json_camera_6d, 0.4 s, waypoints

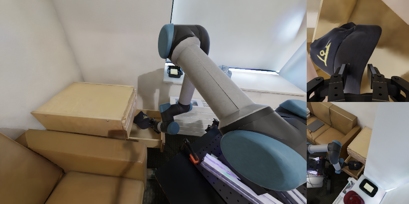R -15 194 882, -48 12 87, 37 93 7, 32. Camera 500, 5 -77 -64
{"arm": {"position": [-0.015, 0.194, 0.882], "rotation": [0.794, -0.358, 0.491, 0.372, 0.925, 0.073], "gripper": 0.032}}

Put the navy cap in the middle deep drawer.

{"arm": {"position": [-0.029, 0.217, 0.898], "rotation": [0.794, -0.359, 0.492, 0.430, 0.902, -0.037], "gripper": 0.038}}
